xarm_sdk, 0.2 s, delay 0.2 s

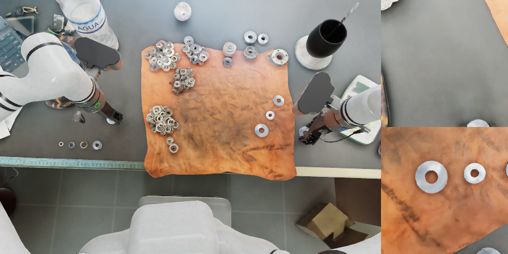R 287 -338 13, 0 1 -100, 82 -57 0, 37. L 331 190 12, 0 -1 -100, -42 -91 1, 29. Camera 145 -6 716, 22 -2 -98, -1 -100 2
right.set_servo_cartesian([286.7, -338.0, 12.9, -179.8, -0.3, 55.3])
right.set_gripper_position(504)
left.set_servo_cartesian([330.9, 190.4, 12.2, 179.7, -0.1, -25.0])
left.set_gripper_position(402)

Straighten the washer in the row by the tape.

right.set_servo_cartesian([287.1, -338.7, 38.2, -179.8, -0.2, 55.1])
right.set_gripper_position(425)
left.set_servo_cartesian([331.5, 191.9, 37.0, 179.9, -0.2, -24.9])
left.set_gripper_position(326)
